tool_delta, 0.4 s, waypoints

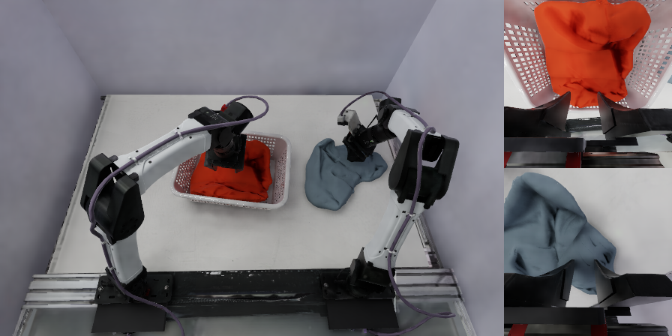R 363 812 554, -42 87 26, 54 0 84, 40. L -62 717 438, 3 93 36, 99 1 -10, 57. Camera 858, 2 85 52, 100 -2 0

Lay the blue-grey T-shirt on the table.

R496501479500500500501 L500500503500500500499
